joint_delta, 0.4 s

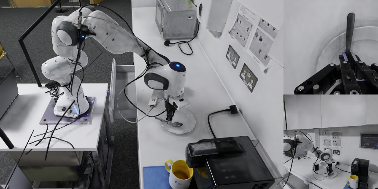R joints -47 22 23 -110 -10 130 -1, 561 -264 29, -1 0 -100, 29 96 -1, 9. Camera 409 -950 819, 1 75 -66, 100 -1 0

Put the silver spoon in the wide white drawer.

R492337522425588435492491
